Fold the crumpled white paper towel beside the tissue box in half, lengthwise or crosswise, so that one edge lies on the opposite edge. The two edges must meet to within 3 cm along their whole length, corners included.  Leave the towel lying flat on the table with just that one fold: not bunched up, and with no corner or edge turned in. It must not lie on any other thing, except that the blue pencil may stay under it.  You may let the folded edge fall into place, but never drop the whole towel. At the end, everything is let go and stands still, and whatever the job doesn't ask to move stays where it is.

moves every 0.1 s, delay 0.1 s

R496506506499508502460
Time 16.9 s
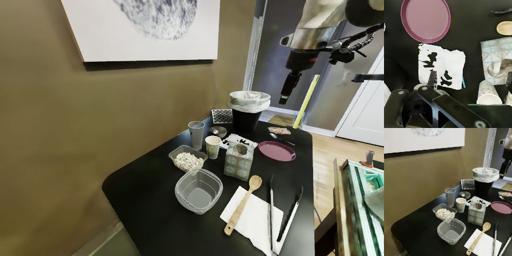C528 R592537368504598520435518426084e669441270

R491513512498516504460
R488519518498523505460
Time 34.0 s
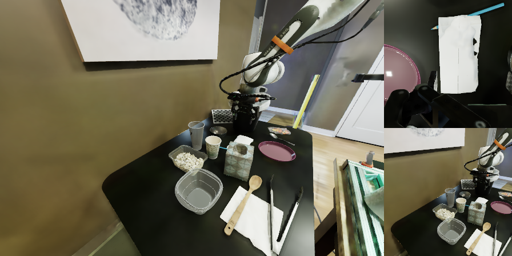C528 R575582414500600500429500571084e624447332

hold
hold
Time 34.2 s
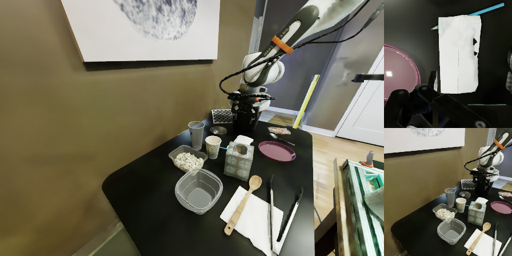C528 R575582414500600500429500571084e624447332

hold
hold
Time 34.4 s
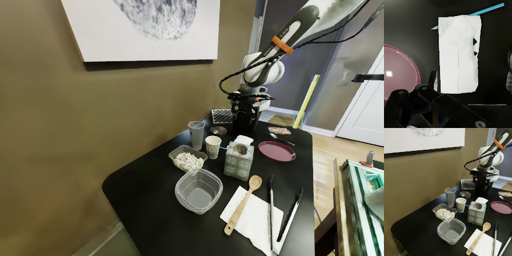C528 R575582414500600500429500571084e624447332

hold
hold
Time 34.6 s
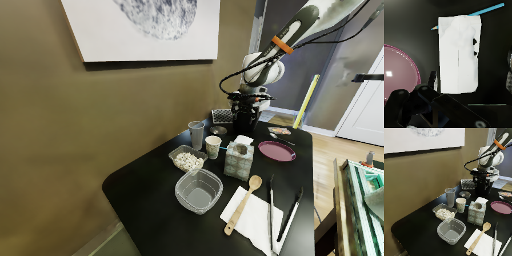C528 R575582414500600500429500571084e624447332

hold
hold
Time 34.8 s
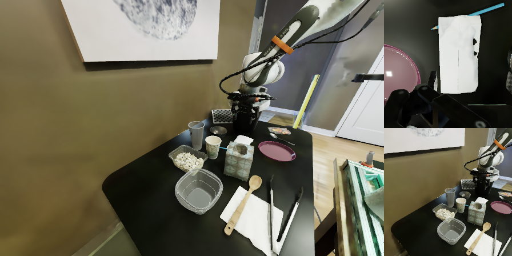C528 R575582414500600500429500571084e624447332

hold
hold
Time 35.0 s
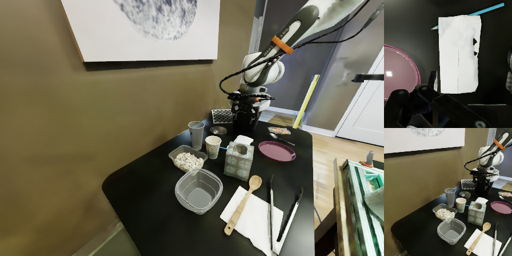C528 R575582414500600500429500571084e624447332

done
